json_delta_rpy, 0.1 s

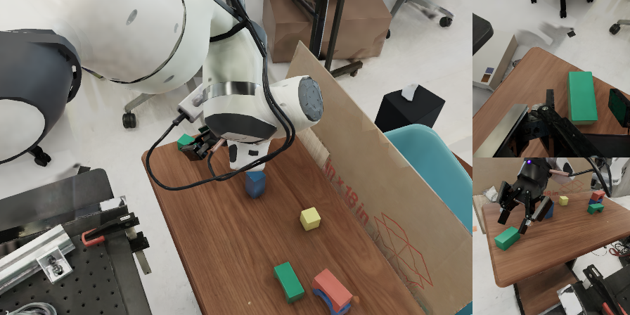R 517 267 49, -40 58 -71, 82 57 -1, 57. Camera 373 -326 727, 24 59 -77, 93 -38 0

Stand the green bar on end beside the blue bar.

{"arm": {"position": {"x": -0.3, "y": 0.6, "z": -2.4}, "grip": 0.67}}
